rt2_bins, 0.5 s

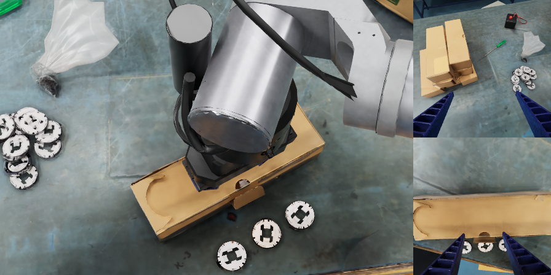R 322 -205 74, 9 4 -100, 37 -93 0, 63. L 340 324 262, 77 -21 -60, -25 -97 1, 103. Camera 103 -147 727, 38 -4 -92, -13 -99 -1

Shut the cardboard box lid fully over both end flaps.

0 115 113 174 131 120 128 0 128 128 128 128 128 128 0
